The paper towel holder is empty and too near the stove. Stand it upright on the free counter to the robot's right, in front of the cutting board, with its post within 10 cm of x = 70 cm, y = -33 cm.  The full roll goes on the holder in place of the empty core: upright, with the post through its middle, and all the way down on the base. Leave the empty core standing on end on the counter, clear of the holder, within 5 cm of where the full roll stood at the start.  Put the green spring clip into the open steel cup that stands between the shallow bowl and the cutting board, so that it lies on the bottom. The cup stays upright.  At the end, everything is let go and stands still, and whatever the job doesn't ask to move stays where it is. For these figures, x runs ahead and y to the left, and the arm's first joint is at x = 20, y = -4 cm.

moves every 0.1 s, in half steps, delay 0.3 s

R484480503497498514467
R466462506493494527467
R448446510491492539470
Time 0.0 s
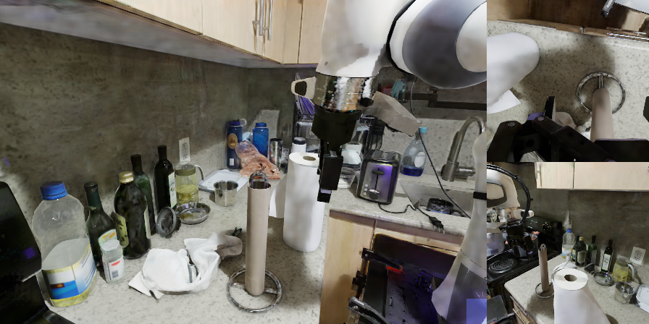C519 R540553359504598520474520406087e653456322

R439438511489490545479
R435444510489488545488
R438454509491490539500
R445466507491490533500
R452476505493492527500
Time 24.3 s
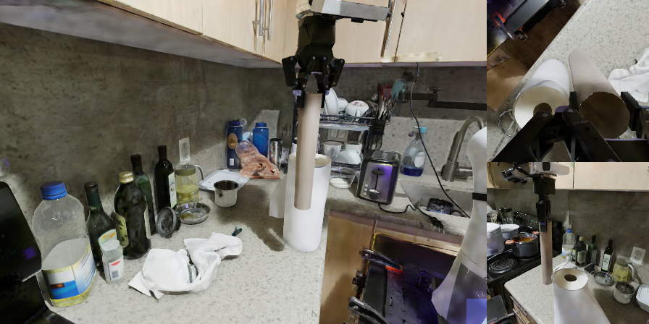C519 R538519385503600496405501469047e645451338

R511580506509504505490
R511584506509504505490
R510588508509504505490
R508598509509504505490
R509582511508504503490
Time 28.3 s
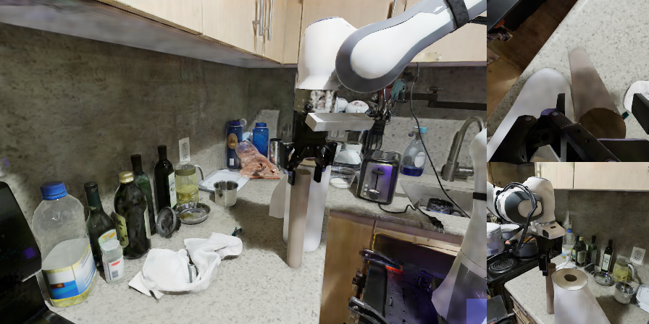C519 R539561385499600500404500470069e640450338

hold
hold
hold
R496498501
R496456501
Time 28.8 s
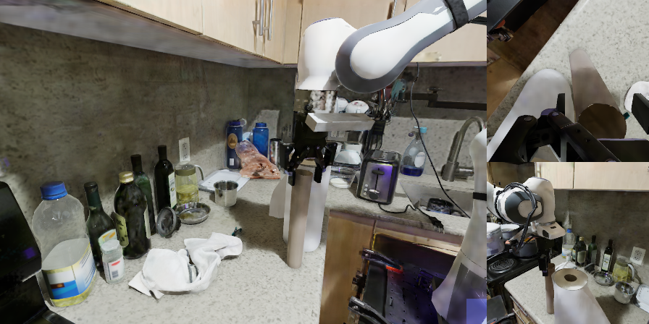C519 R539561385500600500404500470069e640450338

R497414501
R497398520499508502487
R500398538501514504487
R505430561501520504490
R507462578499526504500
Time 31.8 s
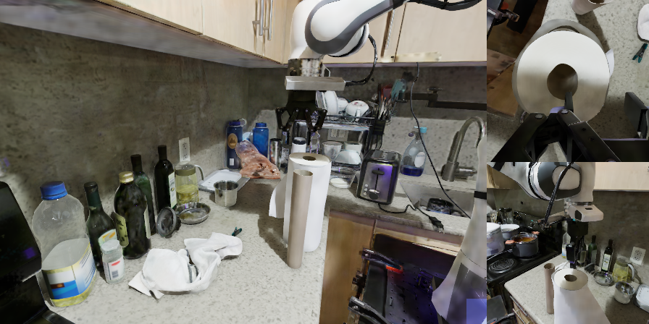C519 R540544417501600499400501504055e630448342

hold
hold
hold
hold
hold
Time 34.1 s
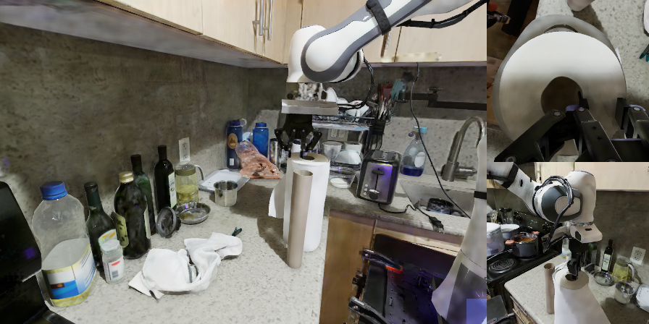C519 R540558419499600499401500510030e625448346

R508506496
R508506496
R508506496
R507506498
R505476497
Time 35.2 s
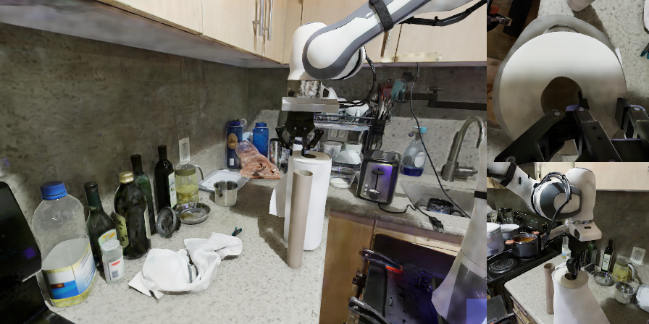C519 R541553418500600499401500512030e627448344

R500354500
R501352498
R500334500
R497316501
R498356499
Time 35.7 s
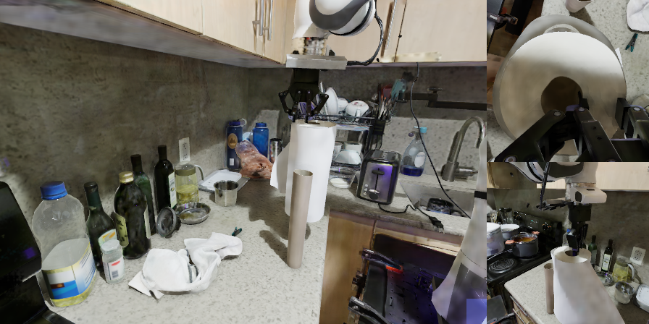C519 R541528418499600500401499512030e632448340

R498356499
R500354500
R506342519497488497490
R511334537496480499490
R521346568496466499490
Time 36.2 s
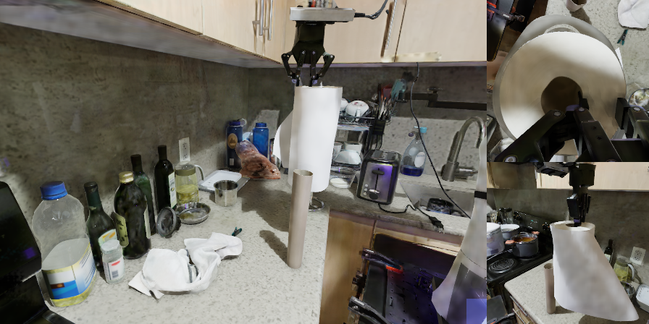C519 R541504419499600501401499513030e632448340

R530360592495456496490
R533396602495454496490
R530424603495456496490
R524446591497460495490
R525460587497460495490
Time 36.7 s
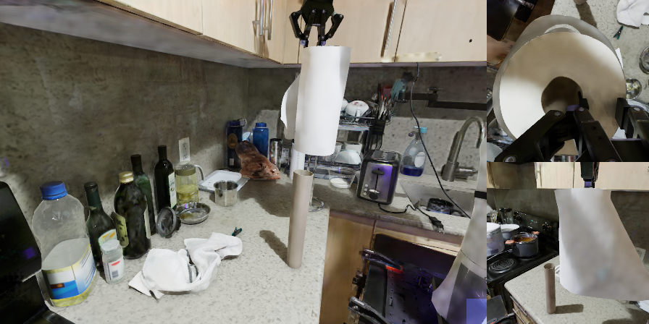C519 R547480429498600501400498495030e626448345

R528468586497460497490
R531470584497460497490
R534472586499460497490
R532472585499460497490
R528472579499462497490
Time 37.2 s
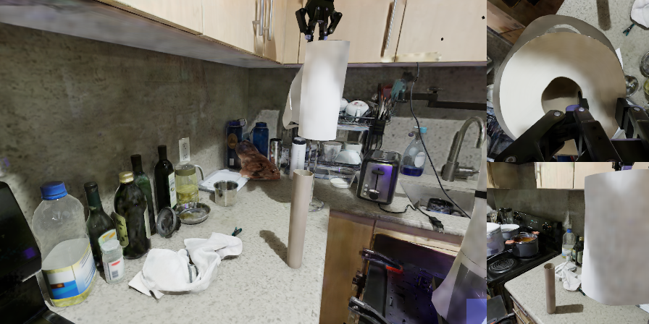C519 R555477448499600500404499471030e616449354

R519470557499470497490
R513470549499474496490
R509470541501476496490
R509470537501476496490
R508470532501478498490
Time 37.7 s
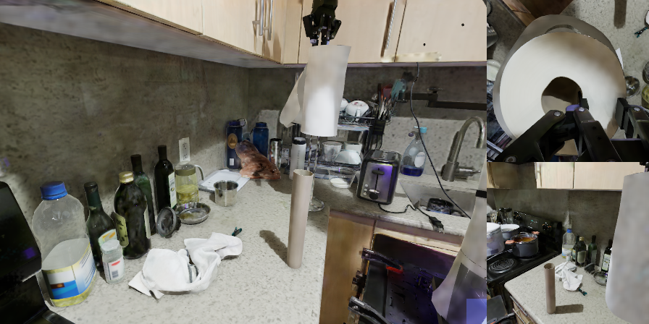C519 R561478461499600499411499455030e610451361

R508470526501482498490
R506470521501484498490
R502472518501486498490
R501472515501486498490
R502472513501486496490
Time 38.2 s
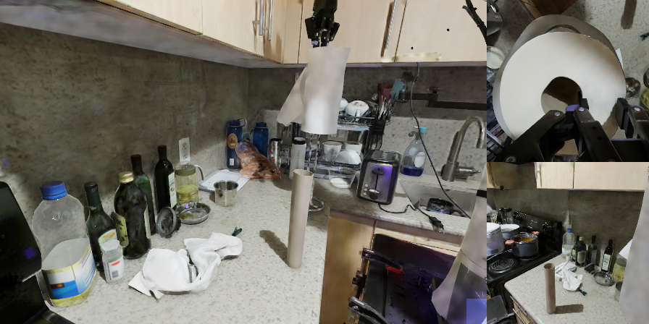C519 R564478467499600499415499447030e606453366

R502472513501486496490
R500472506501490496490
R497472501501492498490
R495472496501492498490
R494472494501492498490
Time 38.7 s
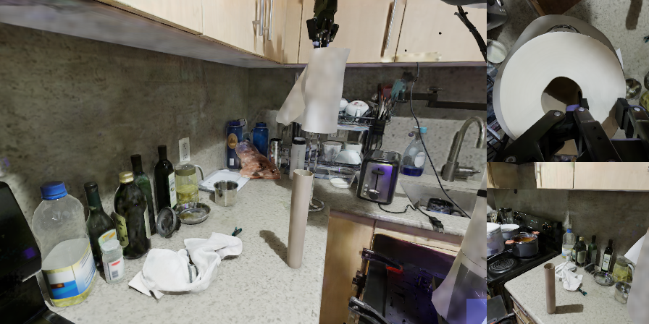C519 R565478471499600499417499444030e604454369

R496472494501494498490
R496472494501494498490
R494472498
R494474500
R495478503
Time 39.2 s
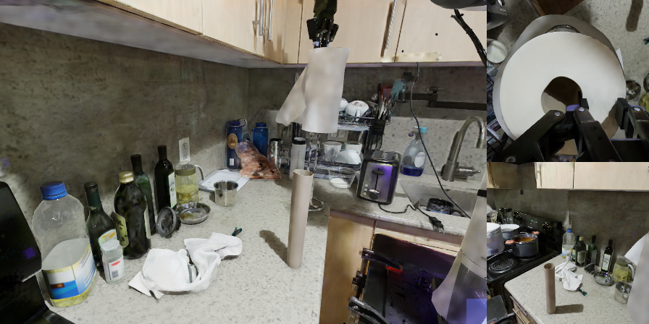C519 R565478470500600498418499443030e603455371

R497486501
R500492500
hold
hold
hold
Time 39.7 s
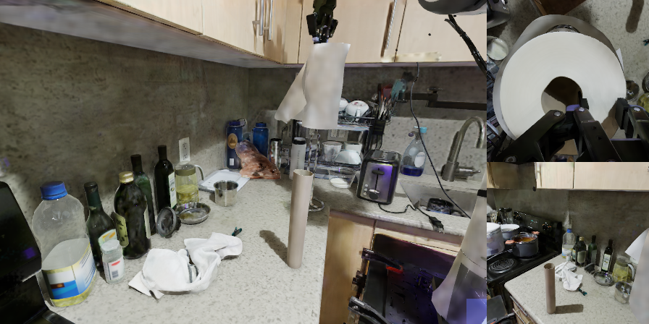C519 R564474470500600499419500441030e602456372

hold
hold
hold
hold
hold
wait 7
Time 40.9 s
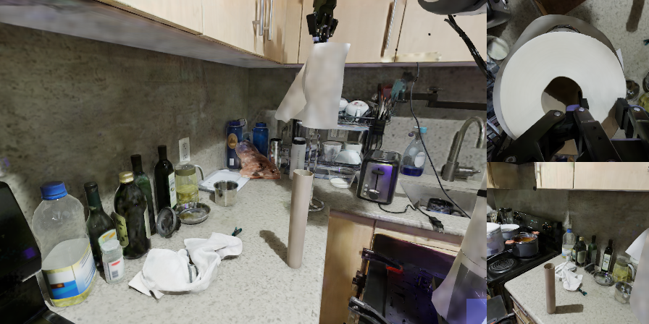C519 R564474470501600499419500441030e602456372

hold
R500518500
R500538500
R499562502
R501580503
R500592500
R501598496
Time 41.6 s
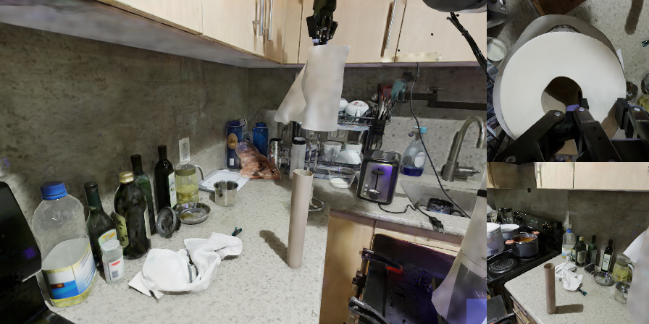C519 R564480470500600498419499441030e604455369

R500580494
R501580492
R501582492
R500584494
R500590494
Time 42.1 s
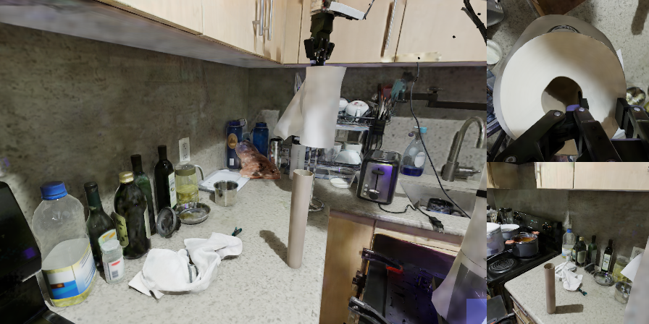C519 R564495471500600497419499441030e607452365

R499592496506502500490
R499594496506502500490
R501564496506502500490
R501562496505502497490
R501566498507502498490
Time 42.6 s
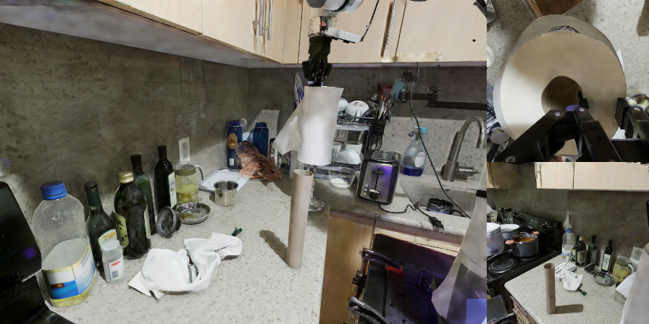C519 R564512471500600497419498441030e610451362

R500578500507502498490
R501560503505502497490
R501564503
R501566504505502497490
R500580506507502498490
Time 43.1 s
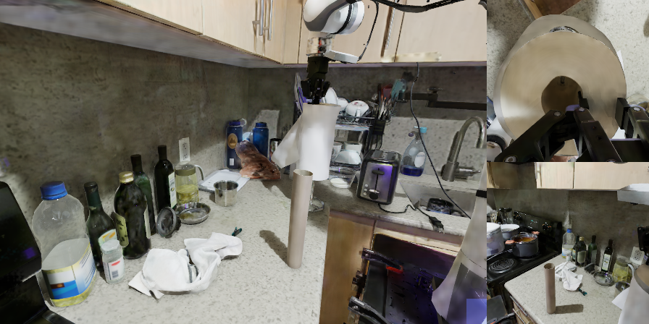C519 R564527469500600497419498441030e612451361

R500562506
R501564509
R501560511
R500560513
R500558513
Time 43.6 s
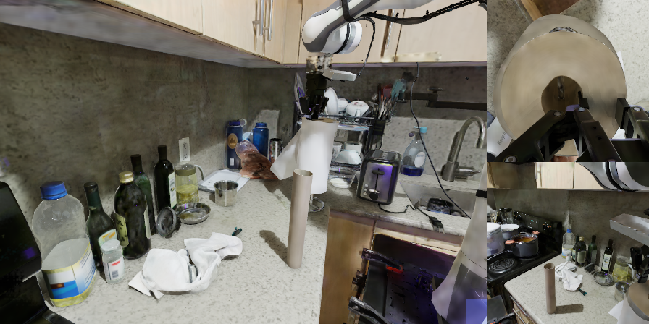C519 R564539469499600498419498441030e611451361

R500540513
R497534514
R497528514
R497526514
R496526513
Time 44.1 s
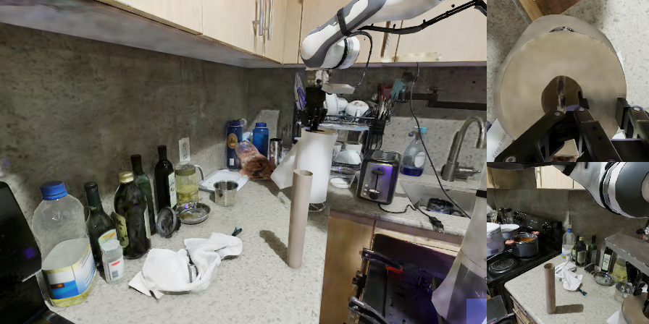C519 R565549468501600499419500441030e610451362

R496524513
R495522515
R495522515
R495520515
R495514515
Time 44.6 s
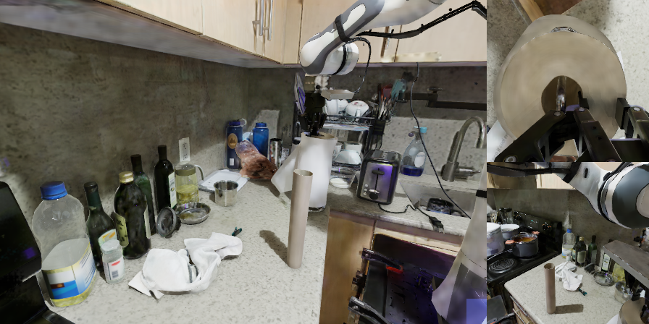C519 R565553468501600499419500441030e609451362

R495510515
R495504515
R495502515
R495502515
R495502515
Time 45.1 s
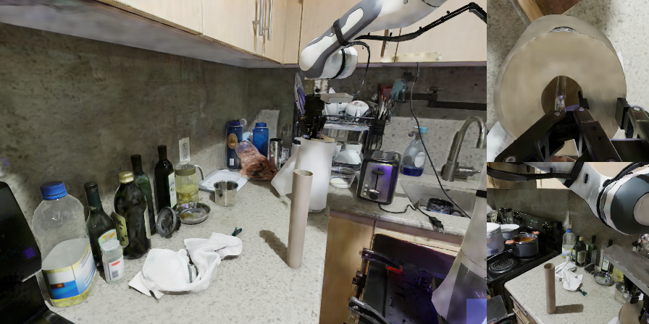C519 R565555468501600499419500441030e608452363

R497502516
R497502514
R501500511
R499500510
R499500508
R500500506
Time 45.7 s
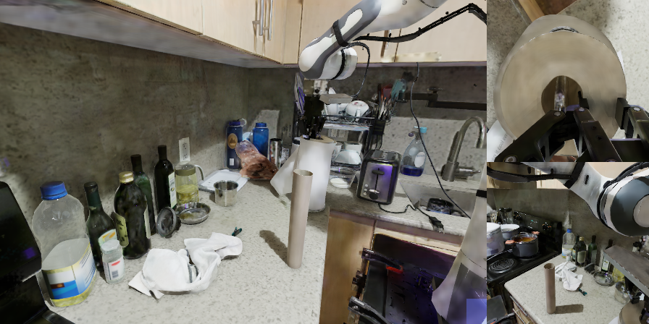C519 R564555469500600500419500442030e608452363

R501500504
hold
hold
hold
hold
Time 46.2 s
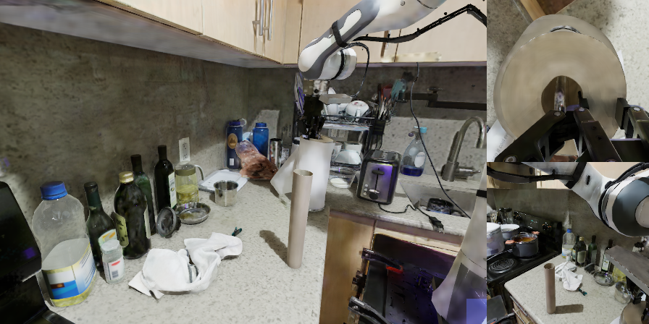C519 R564555470500600500419501442030e608452364

R501500498497500501514
R501500498497500501509
R501500498498500499509
hold
R504502495
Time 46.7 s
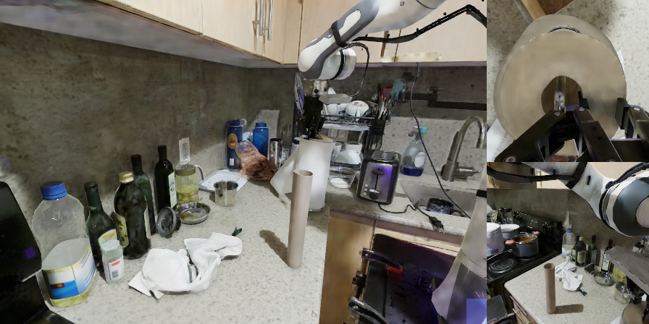C519 R564555470500600500419500442036e608452364

R504502495
R504502495
R504502495
R504502495
R503502497
R503502497
R503464497
R503426497
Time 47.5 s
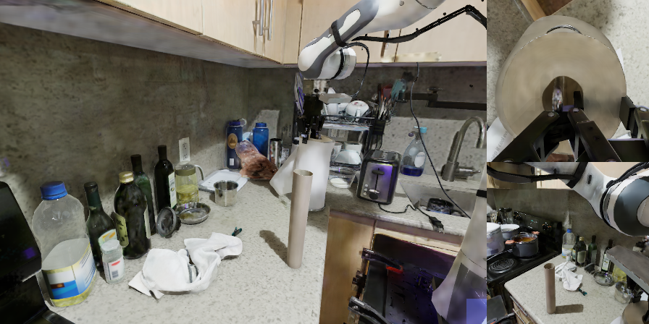C519 R564555470500600500419500442039e608452364

R490404492502506501500
R477390486504512501500
R453414465506524502500
R433444448504532501500
R432472445504532501500
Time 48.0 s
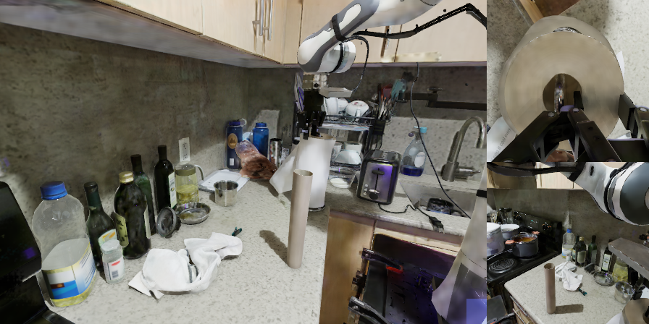C519 R564548470501600498418500443039e608452363

R431500443503530499509
R435520442503528499509
R438530441504526499506
R437540443504524501500
R435546448508522503500
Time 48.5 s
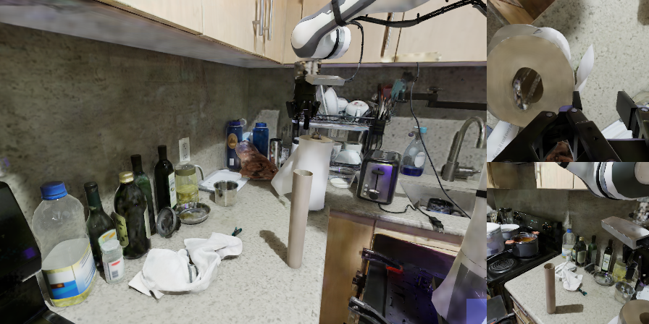C519 R551542462501600498409499458048e609451360

R434550450508520503500
R448540466508514503500
R446540465508514503500
R443542464509516505500
R434548457509518505500
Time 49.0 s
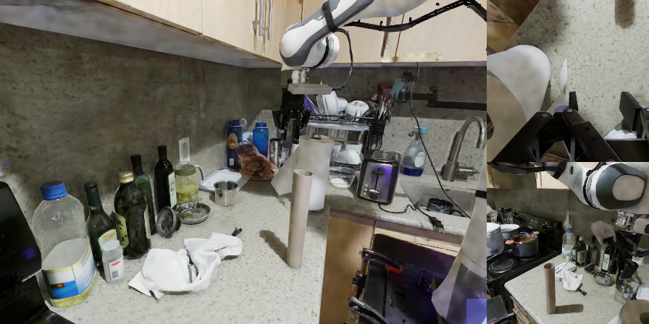C519 R540551451502600496405501469047e606451359

R446538465507514504500
R443540462507516504500
R439542462506518506500
R433548456506518506500
R443538462506514506500
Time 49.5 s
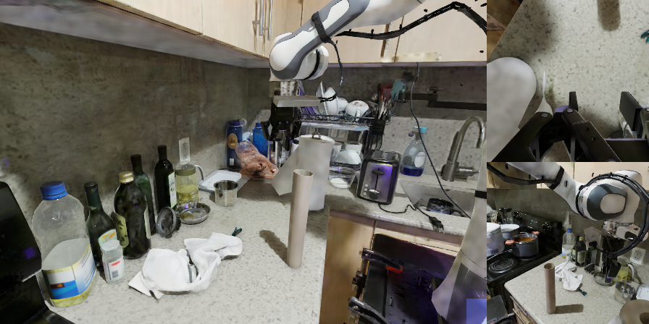C519 R532558445503600497403502476047e602452360

R440540459504516506500
R436542457504518508500
R429548453504520508500
R441538463504516508500
R439542460504516508500
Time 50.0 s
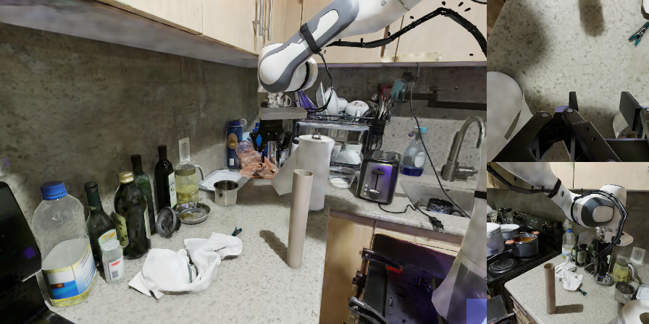C519 R522566439504600498401503484047e597454360

R438544460504520508500
R432548458506522508500
R429556455506526508500
R429564455504528508500
R439558462504528508500
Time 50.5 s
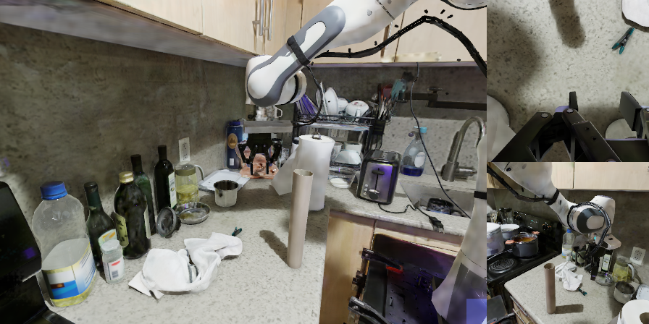C519 R512576431503600498400503494047e590457361

R443562468504532508500
R444566473504536506500
R452552480504532506500
R455556485504534506500
R460554488504536508500
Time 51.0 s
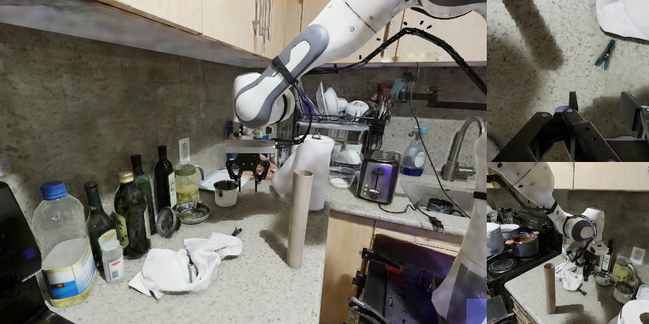C519 R504588424503600498400503509047e582460362

R463552492504536508500
R468536495504526508500
R470528496506524508500
R470522496506522508500
R472520497506522508500
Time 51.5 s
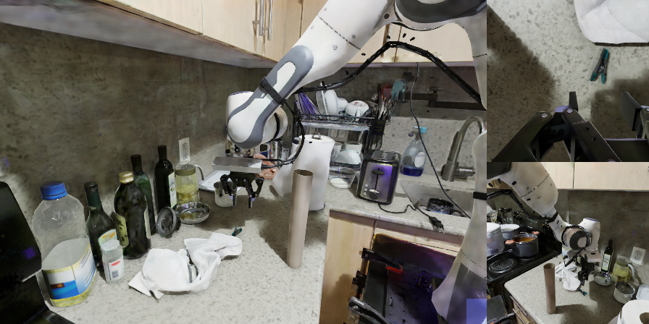C519 R501600421504600498404504527047e575465363

R474518495504518508500
R475514498504516508500
R475512498504516506500
R475510498504516506500
R475512498506516506500
